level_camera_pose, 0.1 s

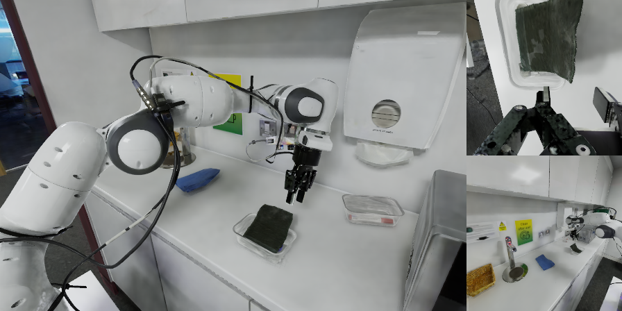R 165 438 616, -23 94 -23, 69 33 65, 53. Camera 578, -2 42 91, 100 4 0
R541609404477594477569533565053

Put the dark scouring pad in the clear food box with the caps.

R541601405483597484571523567053
